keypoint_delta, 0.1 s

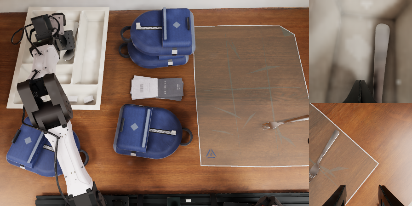R 494 684 100, 37 87 33, 66 0 -75, 35. L -364 877 577, 1 75 66, 100 -7 7, 0. Camera 896, -2 95 32, 100 2 0

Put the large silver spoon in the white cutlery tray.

R500500500503500497497500503 L503489502500496505500496506
